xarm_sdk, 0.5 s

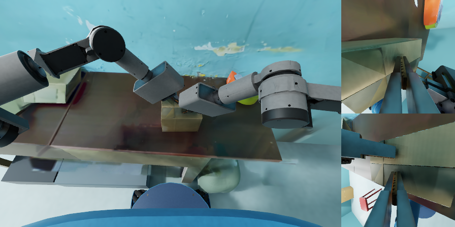R 432 -51 125, 30 49 -82, 5 -86 -50, 0. L 470 -33 124, -1 -64 -77, -2 -77 64, 0. Base. Head 0 57. Camera 148 0 545, 54 0 -84, 0 -100 0
right.set_servo_cartesian([432.3, -51.3, 124.6, -148.6, -16.3, -6.5])
right.set_gripper_position(0)
left.set_servo_cartesian([470.4, -32.6, 124.3, 140.0, -0.2, -1.3])
left.set_gripper_position(0)
base.move(0.0, 0.0, 0.0)
head.move(0.0, 57.3)

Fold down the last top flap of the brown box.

right.set_servo_cartesian([430.7, -50.1, 137.0, -148.3, -16.0, -6.5])
left.set_servo_cartesian([471.6, -32.8, 138.4, 139.9, -0.5, -1.3])
base.move(-0.1, 0.0, 0.0)
